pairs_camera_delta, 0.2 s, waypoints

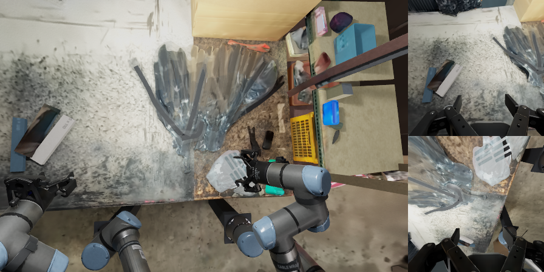R 121 125 797, -59 2 80, 8 100 3, 88. L -492 128 707, -13 -41 90, 99 3 16, 87. Camera 1197, 15 -7 -99

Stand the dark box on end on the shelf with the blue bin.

R: position x=-14 y=+1 z=-5 rotation rx=-6.1 ry=-1.8 rz=+4.4
